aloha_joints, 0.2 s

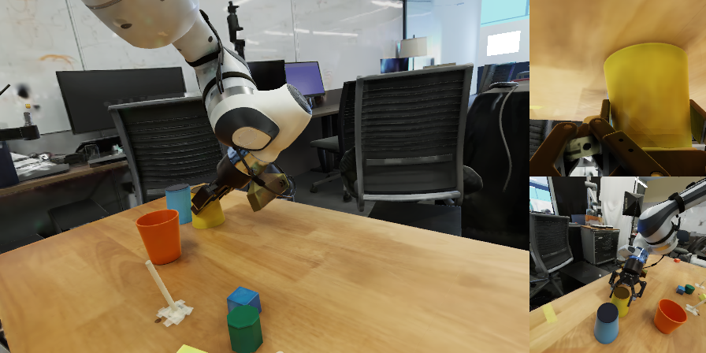R joints -25 58 36 -87 19 119 -122, 625 197 45, -27 71 -65, -94 -35 0, 69. Camera 299 -441 291, 60 75 -27, 75 -65 -12
[-0.443, 1.015, 0.622, -1.516, 0.326, 2.068, -2.126, 0.78]

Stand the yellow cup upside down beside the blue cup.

[-0.443, 1.008, 0.620, -1.525, 0.325, 2.076, -2.123, 0.39]
